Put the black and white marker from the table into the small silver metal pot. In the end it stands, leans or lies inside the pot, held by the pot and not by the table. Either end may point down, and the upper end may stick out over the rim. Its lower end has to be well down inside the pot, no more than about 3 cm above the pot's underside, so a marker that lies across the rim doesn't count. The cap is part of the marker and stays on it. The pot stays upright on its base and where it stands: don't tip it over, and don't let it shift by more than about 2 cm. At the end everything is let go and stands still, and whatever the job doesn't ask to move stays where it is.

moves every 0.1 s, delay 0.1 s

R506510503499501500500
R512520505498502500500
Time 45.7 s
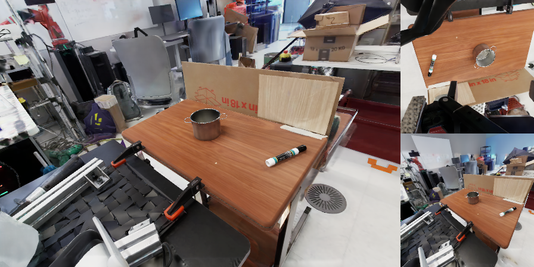C532 R484475320502593536434474570088e371426254

R524537510496504500500
R534551514494506500500
R543564517492508500500
R548571519491509501500
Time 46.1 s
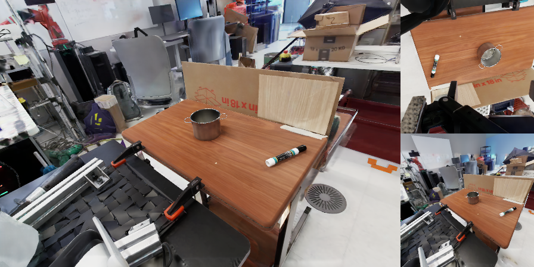C532 R491486323503594534436476573088e377422258

R551574520490509501500
R553574521490509501500
R555573521490509501500
R555572522491509501500
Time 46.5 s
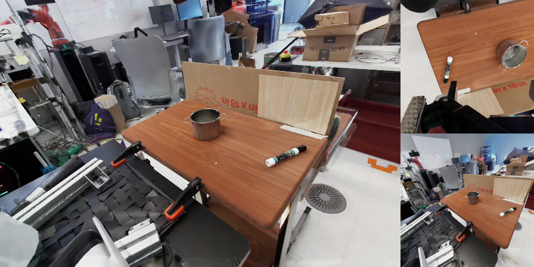C532 R504508329506597525443483580088e392415270

R556572523491509501500
R558571524492509501500
R559572524492510501500
R559573524491510501500
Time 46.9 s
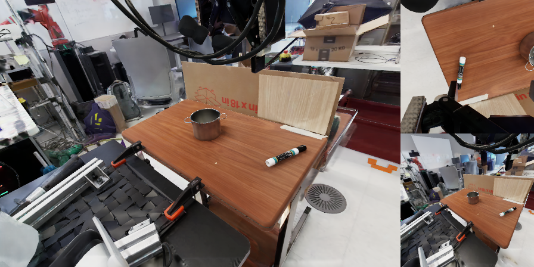C532 R517529335507598517449489585088e412413286

R558576523491510500500
R557577523491510500500
R550574521492509500500
R544571519493508500500
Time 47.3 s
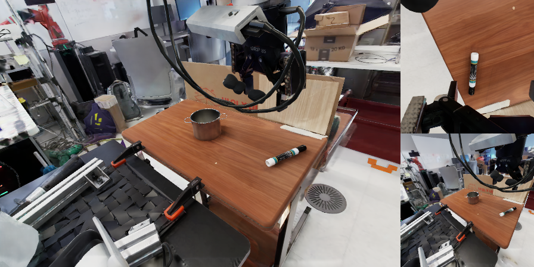C532 R530551340507599508457496590088e431420305

R535559515495506499500
R528548512498504499500
R521532509
R516520507
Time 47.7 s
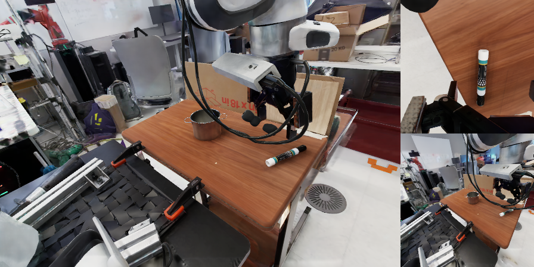C532 R536568343507600502460500592088e443429317

R513509505
R510502504
R508499503
R507498503
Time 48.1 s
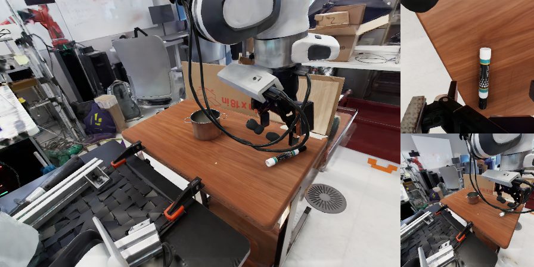C532 R537570344507600502461501592088e445431319

R506499503
R506499503
R505500502
R504500501
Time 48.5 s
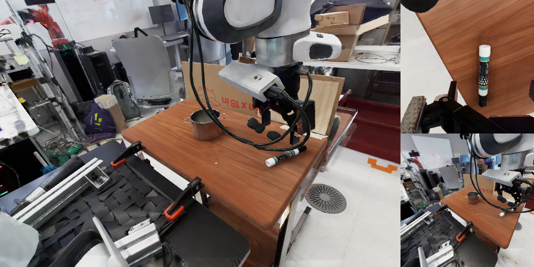C532 R538569344507600503462500592088e445431318

R502501501
hold
hold
hold
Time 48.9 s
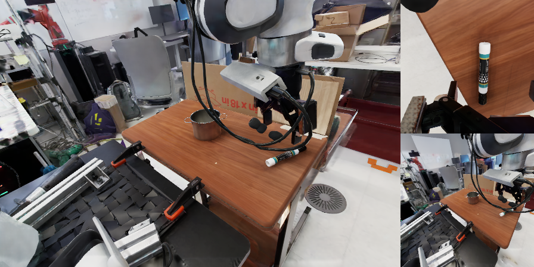C532 R539570344508600504462499592088e446432318

hold
hold
hold
R502513500500500500468
R503524501500500500468
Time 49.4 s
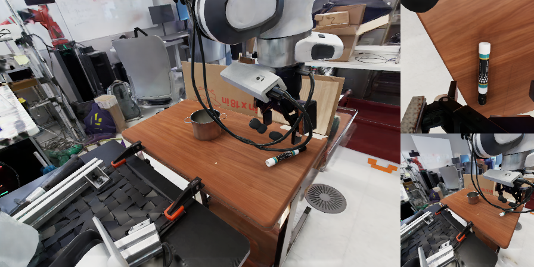C532 R539570345508600504461499592086e446433319

R504530501499500500470
R505532501499500500480
R505529501499500500489
R505524502
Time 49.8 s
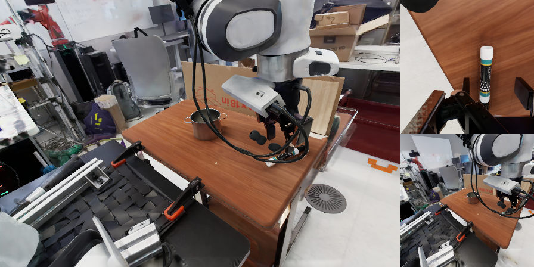C532 R539580345507600503461500592056e450437321

R505518501
R505514501
R504511501
R503509501
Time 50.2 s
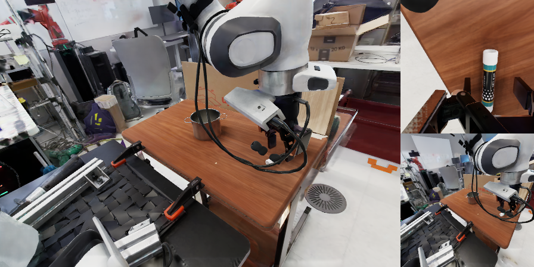C532 R540584345507600503461500592056e453440323

R503509502
R502509502
R502507501
R502505501
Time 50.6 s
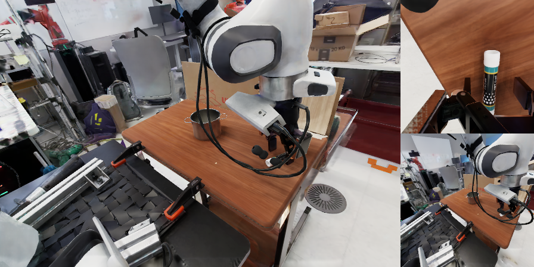C532 R541586345507600503461500592056e454441323

R502502500
hold
hold
hold
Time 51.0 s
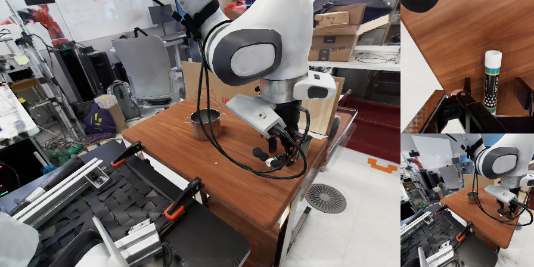C532 R541587345507600503461500592056e455442323

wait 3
R499500500500500500460
R499500500500500500460
R499500500500500500460
R499500500500500500460
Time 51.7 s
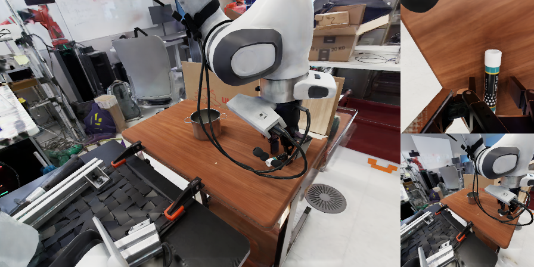C532 R541587345507600503461500592036e455442323

R500500500500500500464
R500500500500500500473
R500500500500500500482
R500500500500500500485
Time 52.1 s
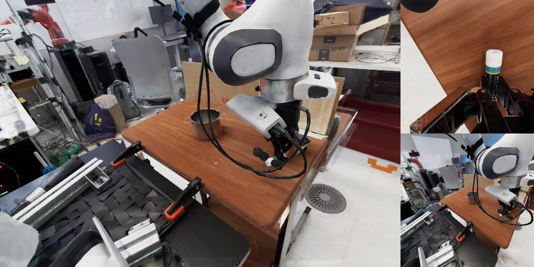C532 R541587345508600503461500592016e454442323

R500500500500500500485
R499500500500500500485
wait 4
R498488501500501502490
R496477502500503505490
R488457508499507512490
R479439513498512520490
R467427523497516526490
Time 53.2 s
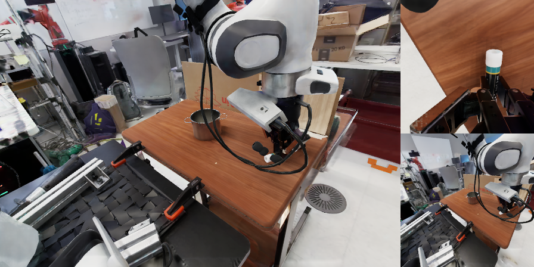C532 R539581347499600504465496594016e453440322

R457423529495517529490
R448430534494518531490
R443439536492518531490
R439451539491519531490
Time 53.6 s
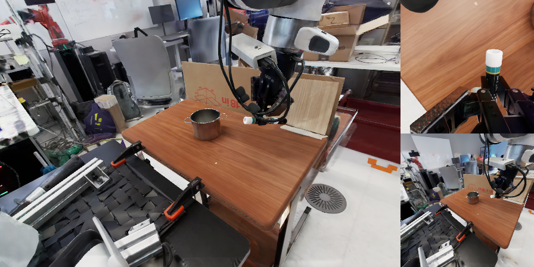C532 R525560359470595506482488598016e448435321

R437459544492520532490
R434468547492520532490
R435476548491519533490
R440487545491517531490
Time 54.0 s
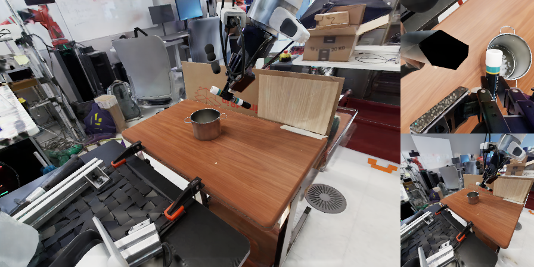C532 R505549374443581512503488599016e448436322

R445494541491516529490
R456500532491513523490
R465502524492510518490
R477500515493507512490
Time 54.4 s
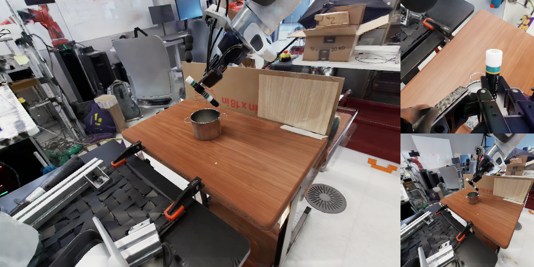C532 R490550386427566518518493598016e450440325

R484498508493504508490
R491495502493503505490
R494494499494502504490
R496493498494502504490
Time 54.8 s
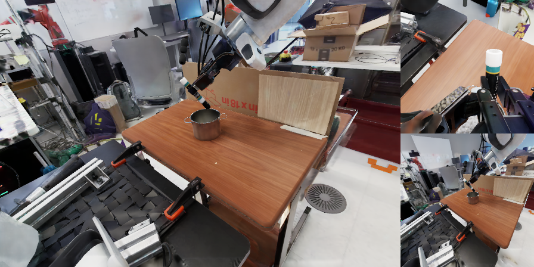C532 R487551389425564519520494598016e451441327

R496494497494501503490
R496494496494501503490
R496494496494501503490
R497495496494501503490
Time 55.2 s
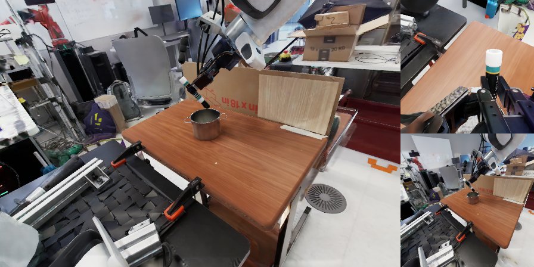C532 R486550389424563519521496598016e451441327

R499497497495500501490
R500499497497500500490
R501502496
R501503496
